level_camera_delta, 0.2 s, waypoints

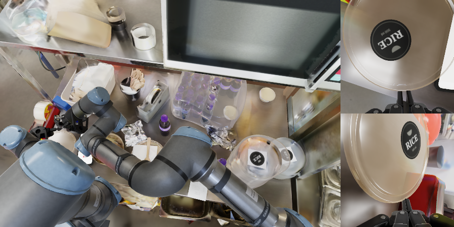R -503 984 425, -75 64 -17, -63 -77 -13, 0. L -474 983 262, 4 100 -1, 98 -3 20, 8. Camera 1040, 0 89 45, 100 0 0

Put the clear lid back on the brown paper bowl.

R532481496500498500499 L523480500502499501499
